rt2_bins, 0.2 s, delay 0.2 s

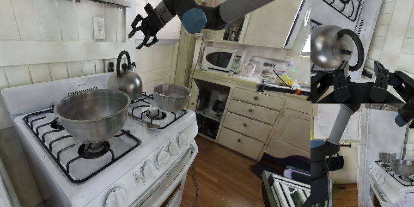R 767 -288 306, 74 5 -67, 67 7 74, 50. Camera 406 381 340, 31 -86 -41, -93 -37 6

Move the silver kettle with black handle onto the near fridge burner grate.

0 135 130 121 128 128 129 105
